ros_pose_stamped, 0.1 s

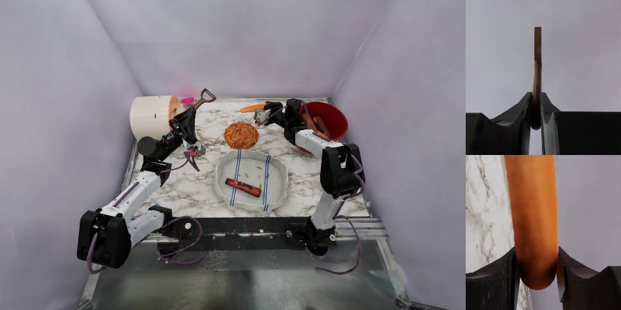R 538 -99 196, 70 67 -25, 40 -8 91, 36. L 336 187 357, 66 -69 31, 14 -29 -95, 9. Camera -110 16 853, 49 3 -87, 7 -100 0
right_pose: {position: {x: 0.5375, y: -0.0992, z: 0.1961}, orientation: {x: 0.432, y: 0.662, z: 0.595, w: 0.143}}
right_gripper: {position: 0.0363}
left_pose: {position: {x: 0.3355, y: 0.1865, z: 0.3573}, orientation: {x: -0.244, y: 0.534, z: -0.765, w: 0.265}}
left_gripper: {position: 0.0095}

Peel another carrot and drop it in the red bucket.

right_pose: {position: {x: 0.5232, y: -0.1759, z: 0.2252}, orientation: {x: 0.588, y: 0.558, z: 0.563, w: 0.165}}
right_gripper: {position: 0.0000}
left_pose: {position: {x: 0.3490, y: 0.2110, z: 0.3131}, orientation: {x: -0.363, y: 0.549, z: -0.739, w: 0.144}}
left_gripper: {position: 0.0000}
